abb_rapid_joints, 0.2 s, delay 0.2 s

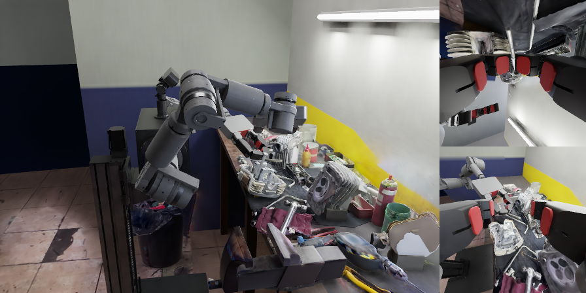R joints 59 69 104 84 41 59 -98, 521 -12 306, 21 86 -47, 97 -24 0, 106. L joints 29 30 -45 -109 80 -54 13, 537 169 104, 47 -74 -48, 83 55 -3, 2. Torso joints 580. Base. Head 0 45. Camera 111 -1323 724, 13 93 -34, 99 -14 0
T_ROB_R: MoveAbsJ [59.1,68.7,104.1,84.0,41.3,59.4,-97.8], vmax, fine, tool0;
T_ROB_R: g_MoveTo 106.0;
T_ROB_L: MoveAbsJ [28.6,29.7,-45.3,-109.4,80.4,-53.9,12.6], vmax, fine, tool0;
T_ROB_L: g_MoveTo 1.8;
Set_torso [580.3];
Set_base [0.0,0.0,0.0];
Set_head [0.0,45.0];

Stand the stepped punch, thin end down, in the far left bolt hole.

T_ROB_R: MoveAbsJ [55.8,67.3,105.3,85.8,46.1,58.5,-96.1], vmax, fine, tool0;
T_ROB_R: g_MoveTo 105.8;
T_ROB_L: MoveAbsJ [49.8,37.5,-60.2,-92.5,49.6,-53.4,59.0], vmax, fine, tool0;
T_ROB_L: g_MoveTo 0.0;
Set_base [0.0,0.0,0.4];
Set_head [0.0,45.1];
